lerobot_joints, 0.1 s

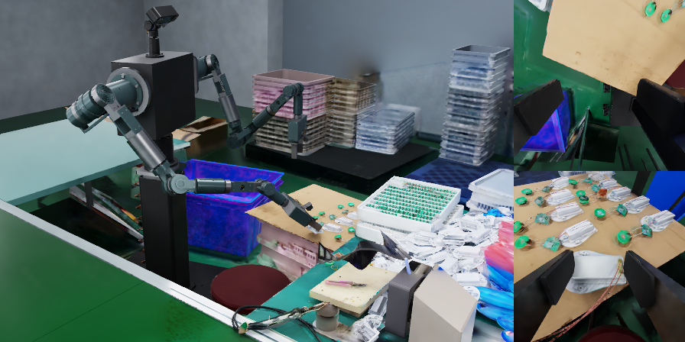R joints -55 98 40 -50 12 30 13, 606 68 -84, 63 45 -64, 58 -81 0, 53. L joints -110 -88 102 -115 -9 132 -17, 432 420 71, 1 -2 -100, 1 -100 2, 80. Camera 1027 -1740 801, -32 88 -34, 94 34 0
{"right_j1.pos": -54.7, "right_j2.pos": 97.7, "right_j3.pos": 40.3, "right_j4.pos": -50.0, "right_j5.pos": 11.8, "right_j6.pos": 30.4, "right_j7.pos": 13.1, "right_grip.pos": 66, "left_j1.pos": -109.7, "left_j2.pos": -87.9, "left_j3.pos": 101.8, "left_j4.pos": -114.6, "left_j5.pos": -8.7, "left_j6.pos": 132.2, "left_j7.pos": -16.9, "left_grip.pos": 100}

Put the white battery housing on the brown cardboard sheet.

{"right_j1.pos": -53.8, "right_j2.pos": 99.7, "right_j3.pos": 40.9, "right_j4.pos": -44.5, "right_j5.pos": 12.3, "right_j6.pos": 27.0, "right_j7.pos": 11.9, "right_grip.pos": 56, "left_j1.pos": -109.7, "left_j2.pos": -87.9, "left_j3.pos": 101.8, "left_j4.pos": -114.6, "left_j5.pos": -8.7, "left_j6.pos": 132.2, "left_j7.pos": -16.9, "left_grip.pos": 100}
